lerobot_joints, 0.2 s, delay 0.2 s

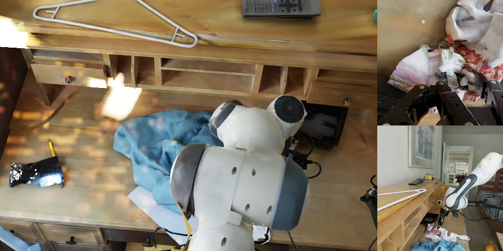R joints 1 23 -3 -126 27 164 -43, 618 -28 78, 27 9 -96, -29 96 0, 34. Camera -188 -26 1352, 54 14 -83, 26 -97 0
{"j1.pos": 1.1, "j2.pos": 22.7, "j3.pos": -3.0, "j4.pos": -125.9, "j5.pos": 27.3, "j6.pos": 163.9, "j7.pos": -42.9, "grip.pos": 41}

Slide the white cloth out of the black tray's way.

{"j1.pos": 0.6, "j2.pos": 22.3, "j3.pos": -1.8, "j4.pos": -129.0, "j5.pos": 27.7, "j6.pos": 165.7, "j7.pos": -44.3, "grip.pos": 38}
